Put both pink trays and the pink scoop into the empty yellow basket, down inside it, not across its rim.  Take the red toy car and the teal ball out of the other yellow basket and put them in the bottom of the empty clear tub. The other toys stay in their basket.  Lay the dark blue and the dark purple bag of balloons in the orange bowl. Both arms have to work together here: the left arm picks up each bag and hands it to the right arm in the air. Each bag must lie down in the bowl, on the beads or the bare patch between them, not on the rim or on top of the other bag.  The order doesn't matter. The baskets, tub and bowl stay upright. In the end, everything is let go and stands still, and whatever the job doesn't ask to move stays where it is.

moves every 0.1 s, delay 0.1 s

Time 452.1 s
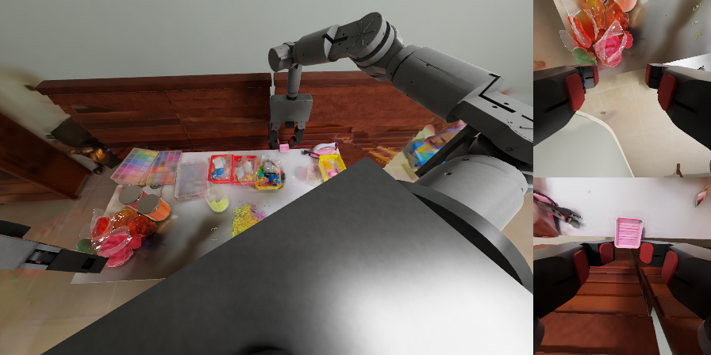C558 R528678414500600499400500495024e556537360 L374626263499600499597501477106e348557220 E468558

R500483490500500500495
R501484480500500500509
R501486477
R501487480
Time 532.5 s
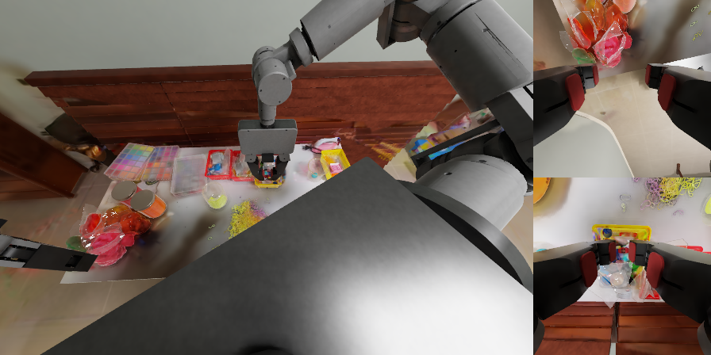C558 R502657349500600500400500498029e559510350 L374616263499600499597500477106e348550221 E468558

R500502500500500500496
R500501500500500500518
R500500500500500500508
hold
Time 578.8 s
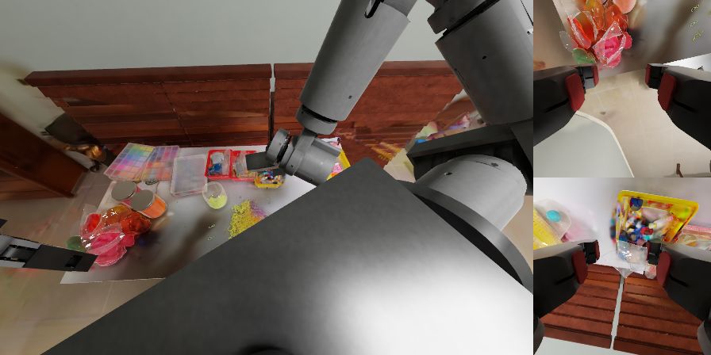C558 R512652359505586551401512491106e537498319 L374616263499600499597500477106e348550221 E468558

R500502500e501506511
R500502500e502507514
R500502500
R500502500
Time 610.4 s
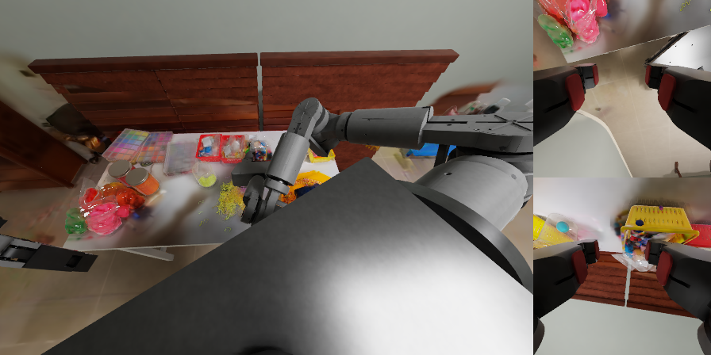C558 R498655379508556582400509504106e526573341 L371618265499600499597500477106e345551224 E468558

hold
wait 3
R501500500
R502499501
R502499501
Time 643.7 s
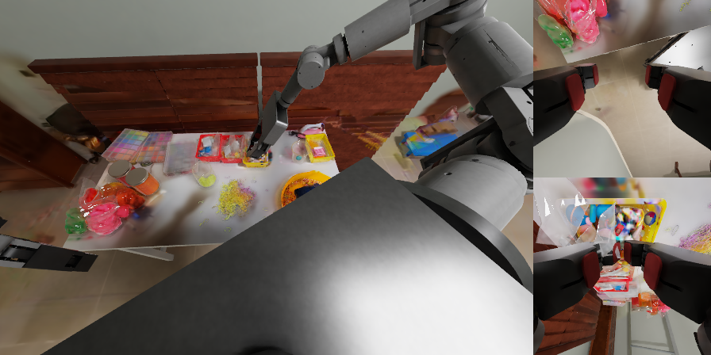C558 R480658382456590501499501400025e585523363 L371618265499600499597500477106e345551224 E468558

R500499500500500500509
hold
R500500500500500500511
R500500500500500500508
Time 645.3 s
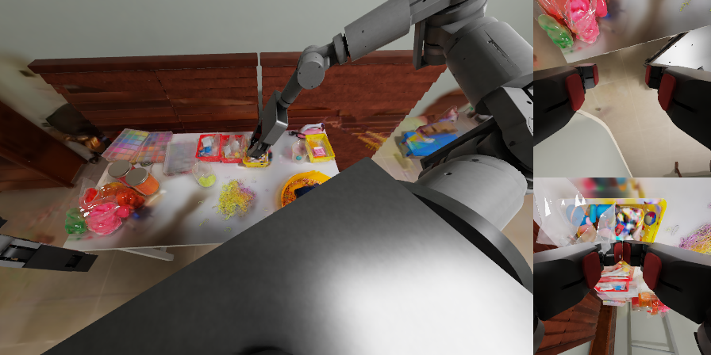C558 R480658382456590501499501400024e585523363 L371618265499600499597500477106e345551224 E468558

hold
hold
R500500500500500500520
hold
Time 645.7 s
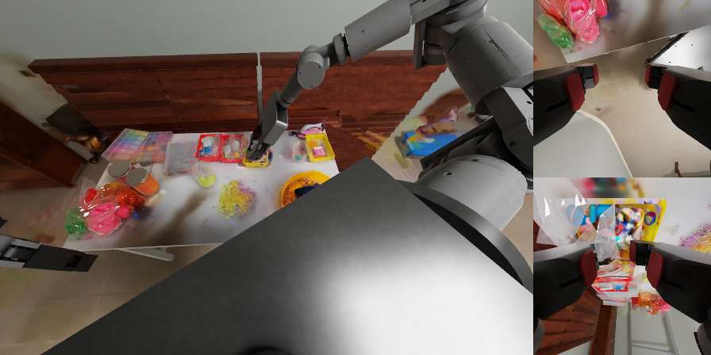C558 R480658382456590501499501400037e585523363 L371618265499600499597500477106e345551224 E468558

hold
R500500500500500500518
hold
hold
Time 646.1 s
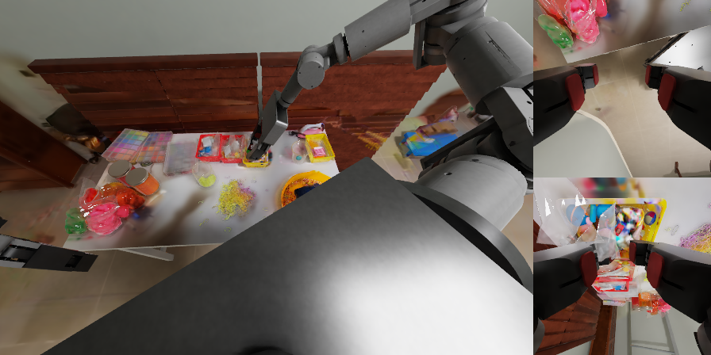C558 R480658382456590501499501400027e585523363 L371618265499600499597500477106e345551224 E468558

R500500500500500500514
R500500500500500500509
hold
R500500500500500500510
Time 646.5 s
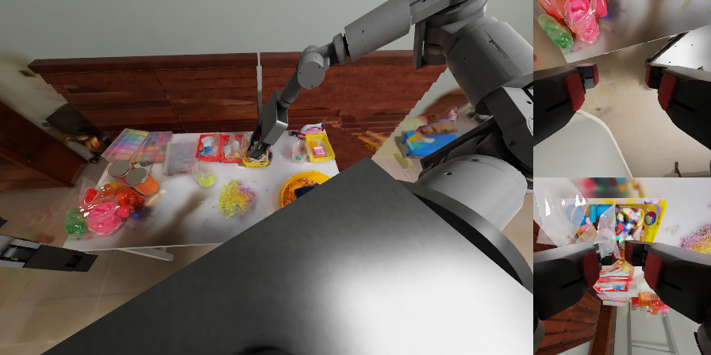C558 R480658382456590501499501400022e585523363 L371618265499600499597500477106e345551224 E468558

R500500500500500500512
hold
R500500500500500500506
R500500500500500500517
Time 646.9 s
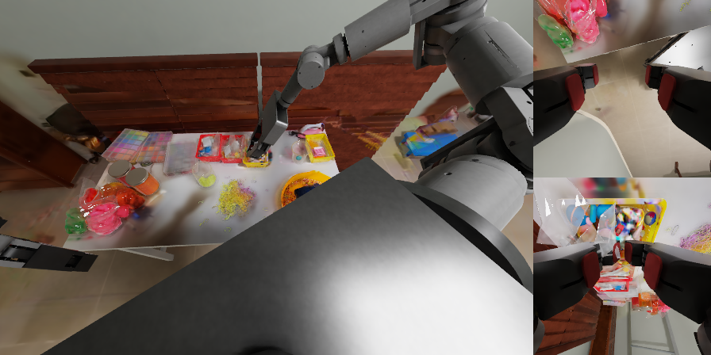C558 R480658382456590501499501400028e585523363 L371618265499600499597500477106e345551224 E468558

hold
R500499500500500500506
R500500500500500500524
hold
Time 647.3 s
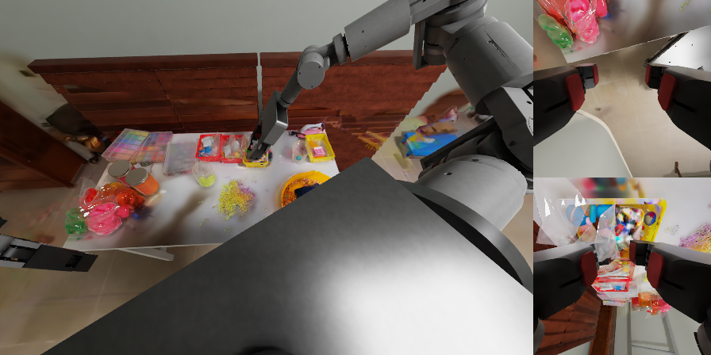C558 R480658382456590501499501400035e585523363 L371618265499600499597500477106e345551224 E468558

R500500500500500500505
R500500500500500500526
R500501500500500500495
R500502500
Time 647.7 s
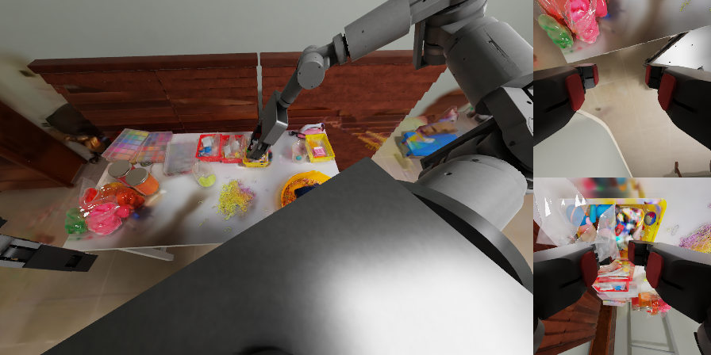C558 R480658382456590501499501400022e585524363 L371618265499600499597500477106e345551224 E468558

R500503500500500500520
R500503500
hold
R500501499500500500505
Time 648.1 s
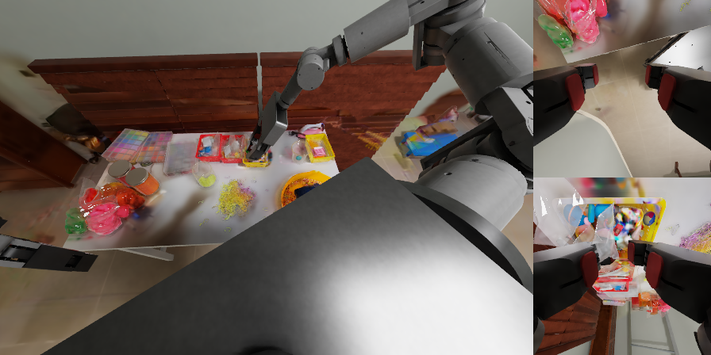C558 R479659382455589501499501400032e585524363 L371618265499600499597500477106e345551224 E468558

hold
hold
hold
hold
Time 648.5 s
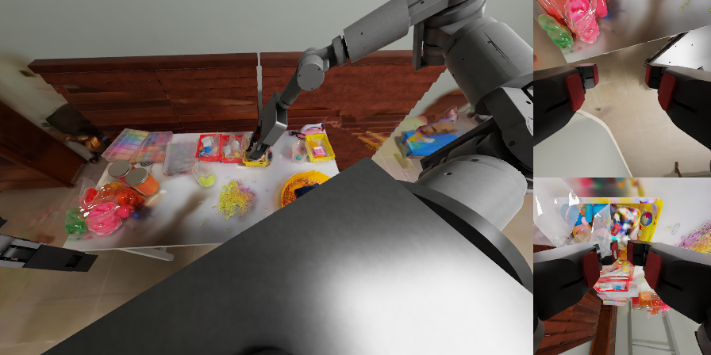C558 R479659382455589501498500400031e585524363 L371618265499600499597500477106e345551224 E468558

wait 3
R500499500
hold
R501499500
R501498500
R500497500
R499497500
R499496500
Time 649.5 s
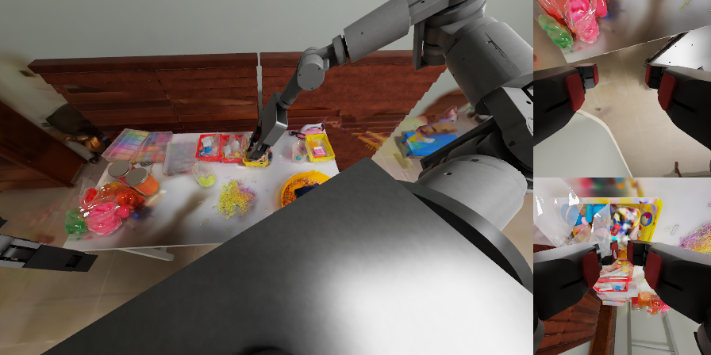C558 R480659382456590501499500400032e585524363 L371618265499600499597500477106e345551224 E468558

R500494500
R500491501
R500489500
R499488500
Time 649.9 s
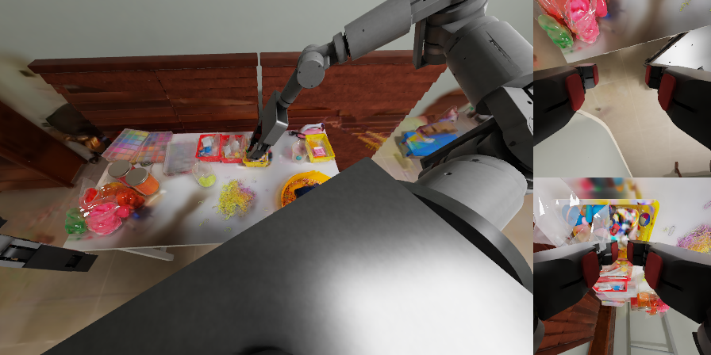C558 R480657381456590501500500400032e585523363 L371618265499600499597500477106e345551224 E468558

R499492500
R499497500
hold
hold
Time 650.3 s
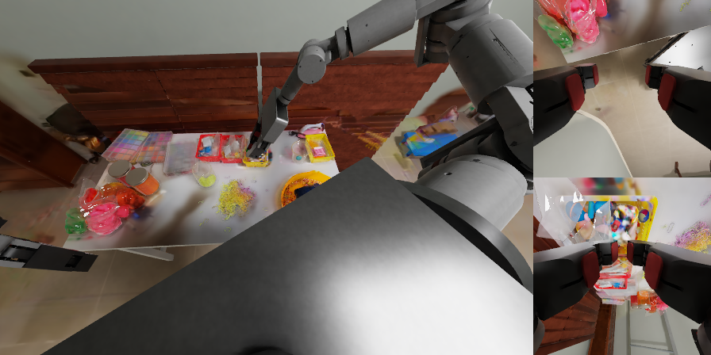C558 R480655381456590501500501400032e586521362 L371618265499600499597500477106e345551224 E468558

R501498501499505498500
R503497502499510497500
R501497501500507498500
R501497501500506498500
R502498502500508498500
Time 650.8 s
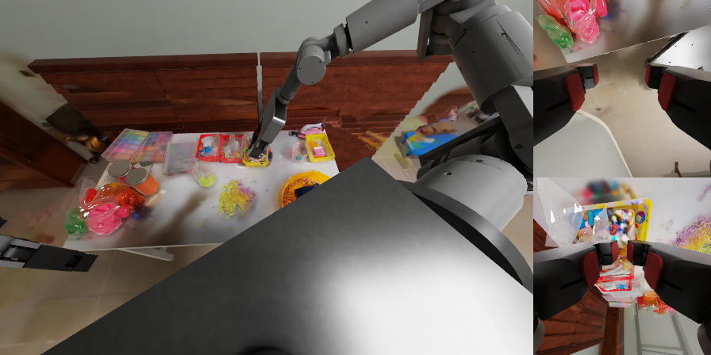C558 R481654381459591503490499401032e583518361 L371618265499600499597500477106e345551224 E468558

R502498502500509498500
R502498501499508498500
R502498502499508498500
R501499501500507498500
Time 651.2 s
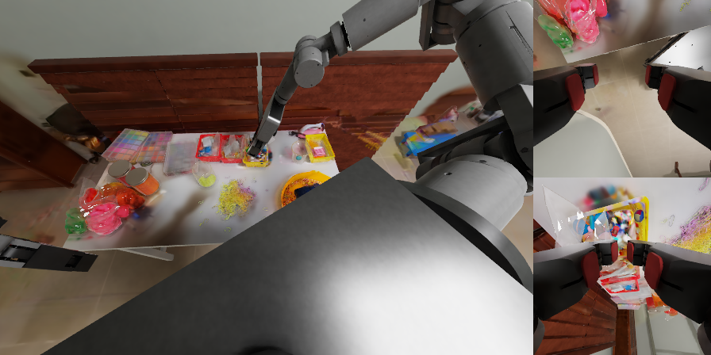C558 R482653382463593508477499403032e579513358 L371618265499600499597500477106e345551224 E468558

R501499501500506498500
R501500501499506498500
R502500501499506498500
R502501501500506499500
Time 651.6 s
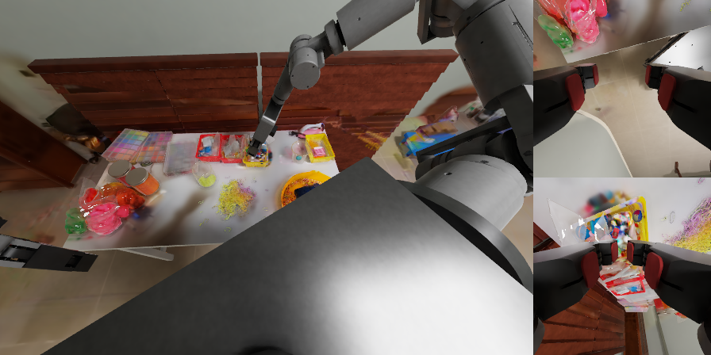C558 R483654383467594510468499405032e574511355 L371618265499600499597500477106e345551224 E468558

R501500501500506499500
R501500501499505499500
R501500500499505498500
R501500501500506498500e488494492
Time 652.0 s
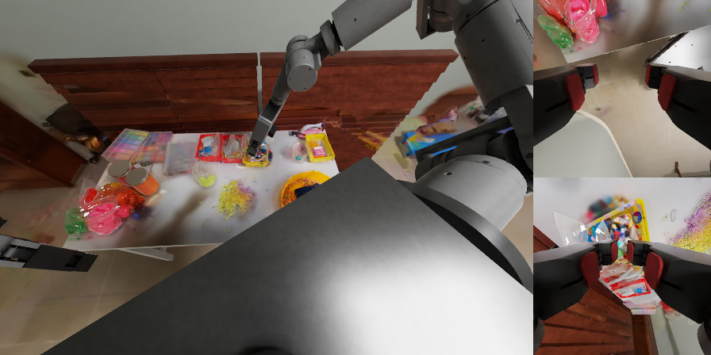C558 R484654383470595512460499408032e571509354 L371618265499600499597500477106e345551224 E468558

R501501500500506499500
R502500501499505499500
R501500501499503499500
R500500500e496497497
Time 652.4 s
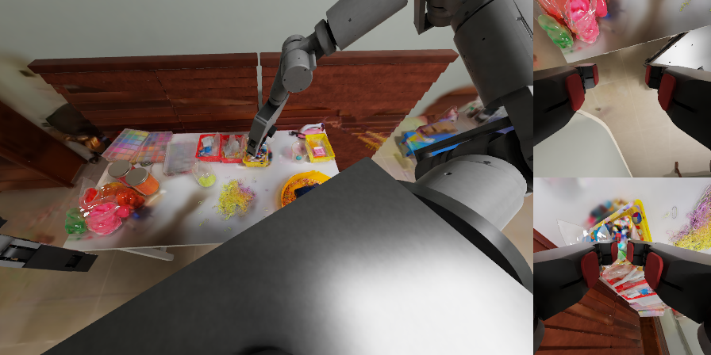C558 R485654384473595514453500412032e568508352 L371618265499600499597500477106e345551224 E468558

Re497497497
hold
hold
hold
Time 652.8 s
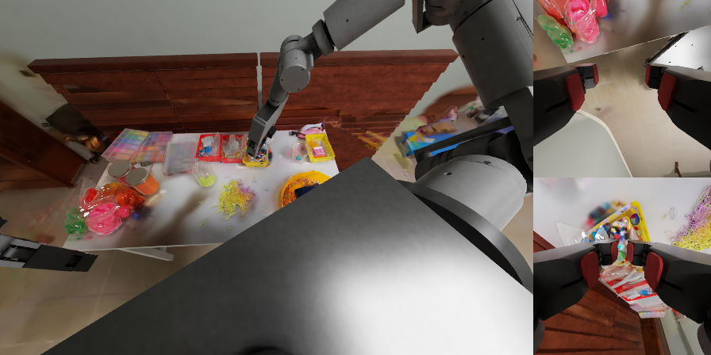C558 R485655383473595513453499412032e566507351 L371618265499600499597500477106e345551224 E468558

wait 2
R501500502
R501500503
R501500503
R501500502
R501500502
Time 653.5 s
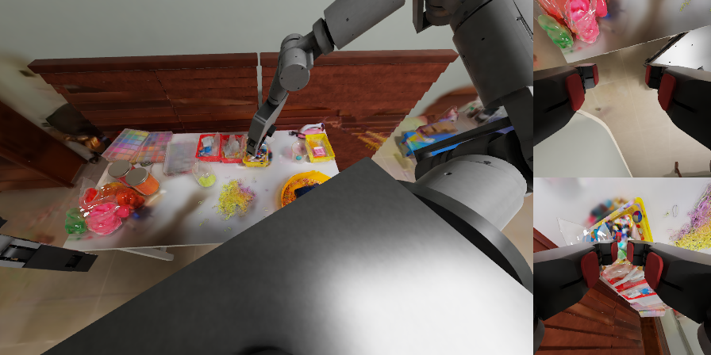C558 R485654384473595514453500412032e567507351 L371618265499600499597500477106e345551224 E468558

R501501502501500500500
R501501502
R502501502
hold
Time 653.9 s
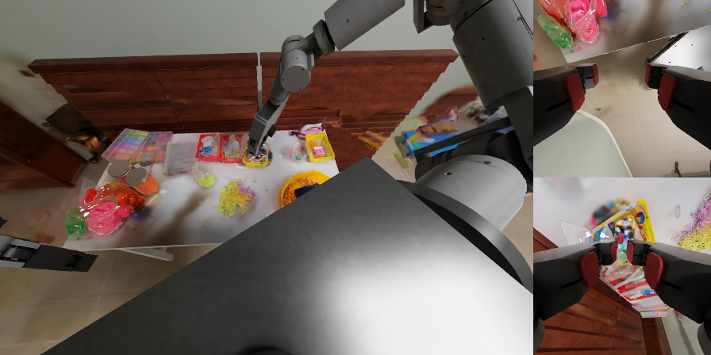C558 R486655385473595514452500412032e567508351 L371618265499600499597500477106e345551224 E468558

R501501501
R501501501
R501502501
hold
R500501501
R500502501
R500503501
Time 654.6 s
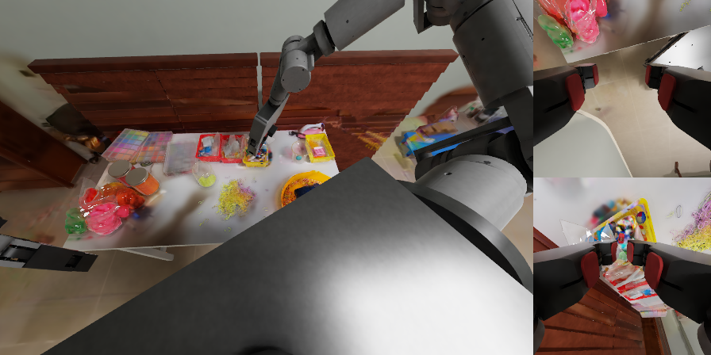C558 R486655385473595515452500412032e567508351 L371618265499600499597500477106e345551224 E468558

hold
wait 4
R500501500
R501502500
R501502500
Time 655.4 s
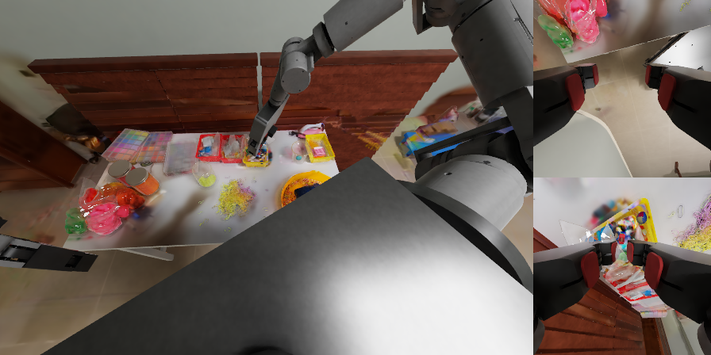C558 R486656386473595515452500412032e567508352 L371618265499600499597500477106e345551224 E468558

R500502499
R500502499
R500502500
R500503500
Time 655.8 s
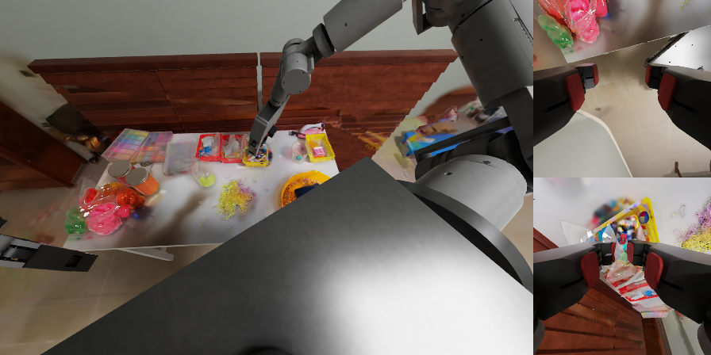C558 R486656386473595515452500412032e566508352 L371618265499600499597500477106e345551224 E468558

R500503499
R501502499
hold
hold
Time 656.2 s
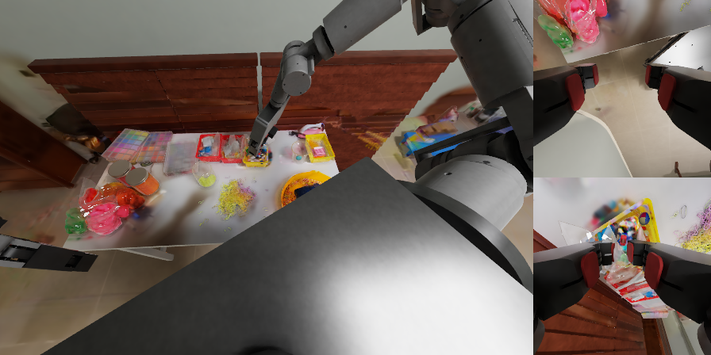C558 R486657386473595515452500412032e566509352 L371618265499600499597500477106e345551224 E468558

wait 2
R499500499
hold
R499500498
R499500498
R499500498
R498500498
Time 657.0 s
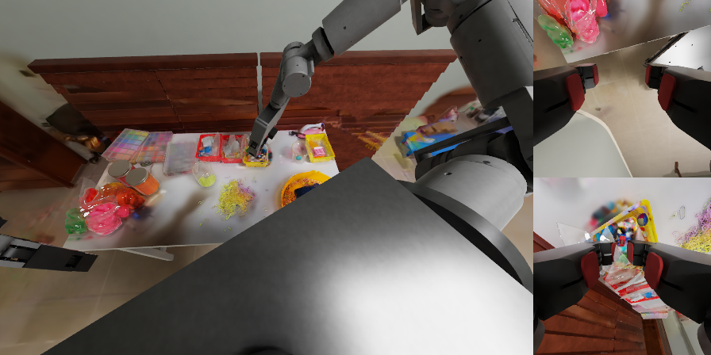C558 R486658386473595515452500412032e566509352 L371618265499600499597500477106e345551224 E468558

R498500497
R500500500
R500500500
hold
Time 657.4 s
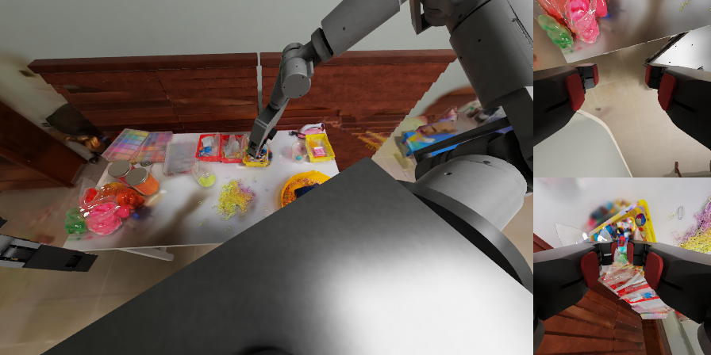C558 R486658385473595515452500412032e565509352 L371618265499600499597500477106e345551224 E468558

hold
R499499499
R499498499
hold
R499500499
R498500498
R498500497
hold
R499500499
R499500499
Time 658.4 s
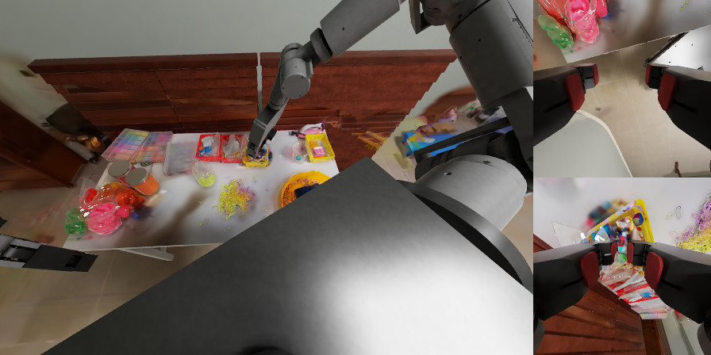C558 R485658384473595515452500412032e564508351 L371618265499600499597500477106e345551224 E468558

R498499498
R499500498
R499500498
R498500498
R498500498
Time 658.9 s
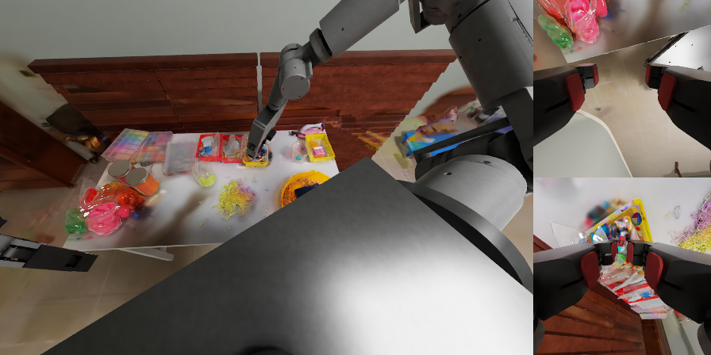C558 R484658383473595515452500412032e564508351 L371618265499600499597500477106e345551224 E468558

hold
R499500499
R498500498
R498500498
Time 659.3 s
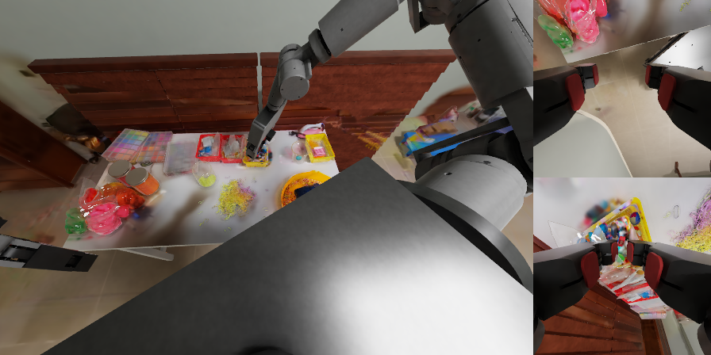C558 R484658383473595515452500412032e563508351 L371618265499600499597500477106e345551224 E468558

R499500499
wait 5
R500500501
R500501501
R500502500
hold
R500502500
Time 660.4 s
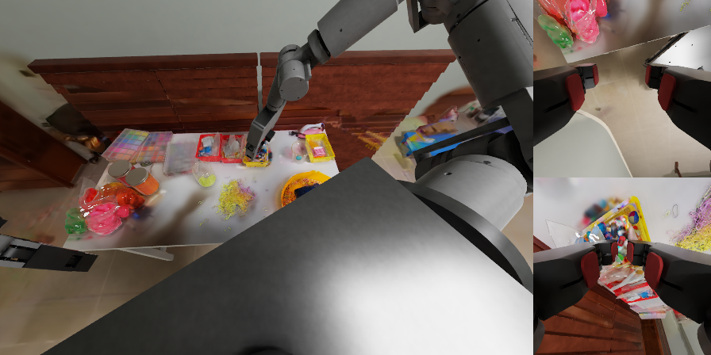C558 R483658382473595515452500412032e563508350 L371618265499600499597500477106e345551224 E468558

hold
R500502501
R500502501
hold
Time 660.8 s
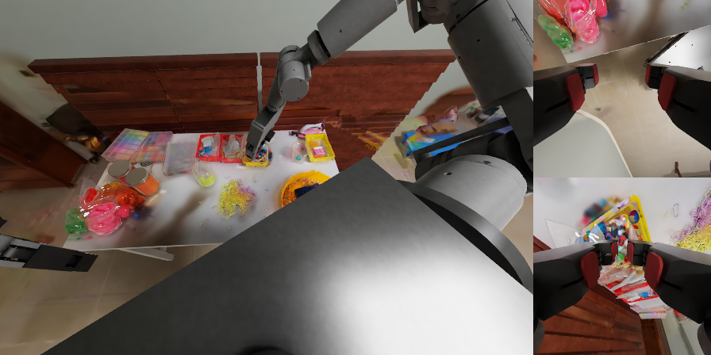C558 R483658383473595515452500412031e563508350 L371618265499600499597500477106e345551224 E468558

hold
hold
R500499500
R501498500
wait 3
R500500500
R502500500
R502500499
R502500499
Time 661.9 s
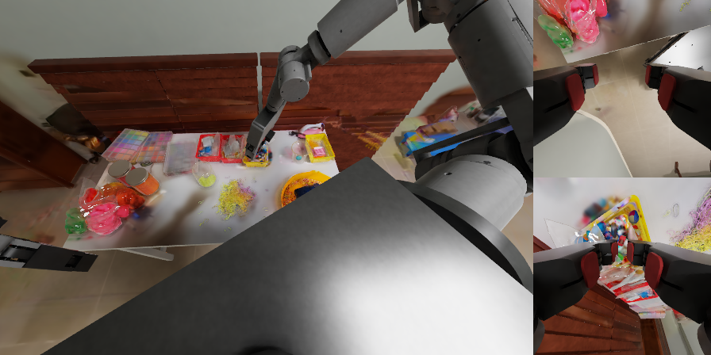C558 R483658382473595515452500412032e563508350 L371618265499600499597500477106e345551224 E468558

R502500500
R501500500
R502500500
R503500499
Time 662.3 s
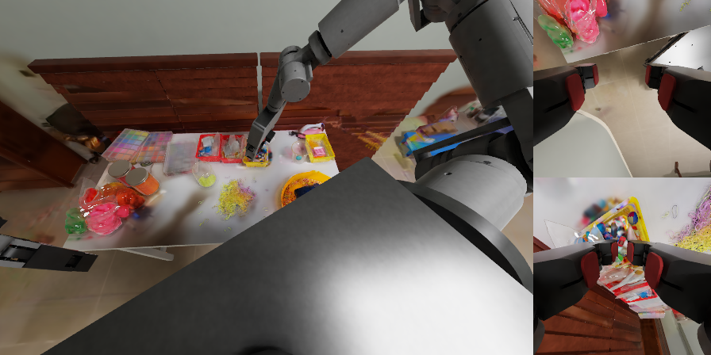C558 R483658382473595515453500412032e563507350 L371618265499600499597500477106e345551224 E468558

R502500499
R502500500
R502499500
R502499500
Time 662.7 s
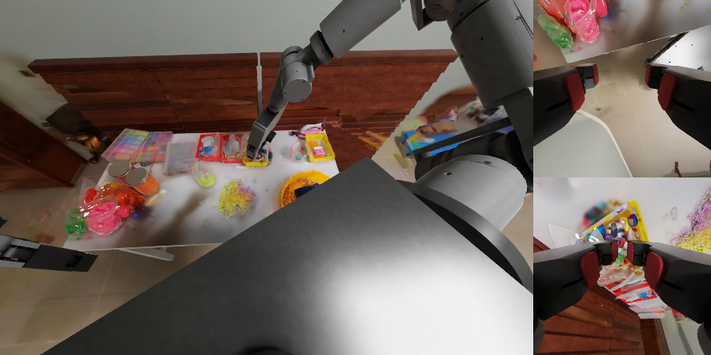C558 R484658382473595515453500412032e563507350 L371618265499600499597500477106e345551224 E468558

hold
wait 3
R500499500
R500498500
R500497500
